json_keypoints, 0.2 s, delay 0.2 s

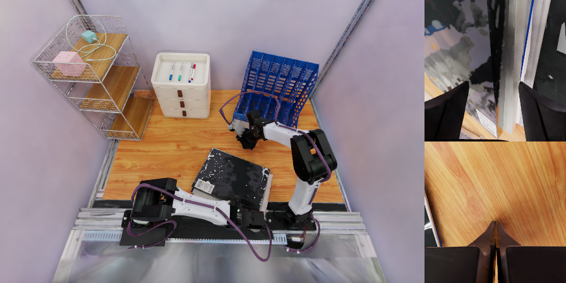R 357 -137 18, 22 42 -88, 89 -45 0, 0. L 70 -54 41, 45 -19 -88, -80 35 -48, 56. Camera -114 11 860, 51 2 -86, 2 -100 -1
{"right": {"points": [330.9, -186.8, 123.6, 347.9, -132.1, 17.7, 365.8, -141.1, 17.8]}, "left": {"points": [16.4, -31.1, 145.7, 39.6, -40.6, 22.4, 100.1, -67.2, 59.0]}}

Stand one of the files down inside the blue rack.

{"right": {"points": [326.7, -188.0, 113.1, 341.9, -134.2, 6.5, 359.8, -143.2, 6.4]}, "left": {"points": [0.4, -21.0, 117.9, 61.9, -50.2, 15.0, 98.3, -65.2, 57.1]}}
